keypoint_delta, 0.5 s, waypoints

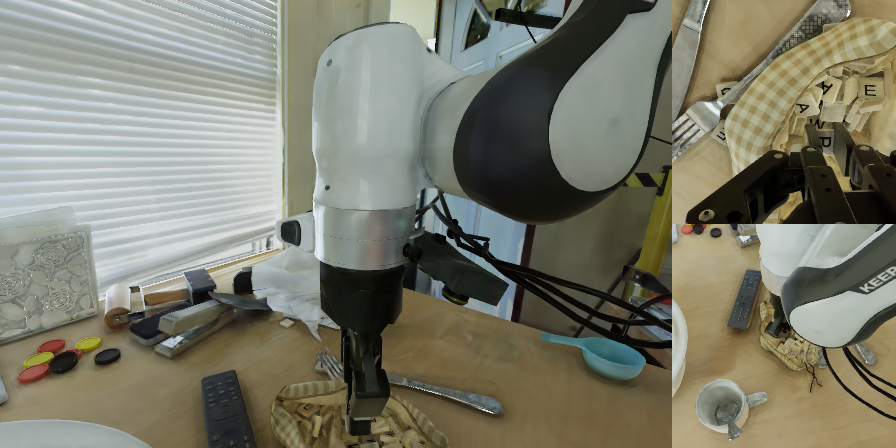R 29 262 276, 2 100 0, 8 0 -100, 17. Camera 313, 1 23 97, 100 -2 0

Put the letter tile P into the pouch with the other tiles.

R495518500496500510497499487
